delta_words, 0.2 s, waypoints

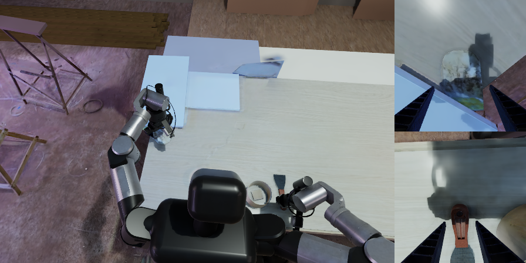R 414 1066 272, 1 100 9, -100 0 8, 50. L -193 1032 644, 0 100 -2, -78 -1 -63, 96. Camera 1140, 0 85 53, 100 -1 0

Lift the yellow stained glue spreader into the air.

R right 0 ccw 1 open 1 L left 1 down 5 tipaway 0 open 1
